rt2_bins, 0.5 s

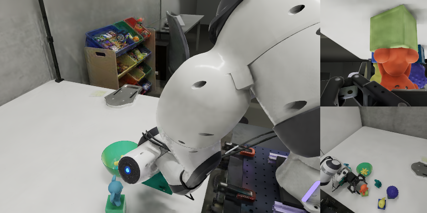R 409 -95 78, -9 -86 -51, 99 -11 1, 87. Camera 242 520 657, 29 -80 -52, -94 -34 0

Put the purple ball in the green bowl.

0 131 138 171 131 128 131 1
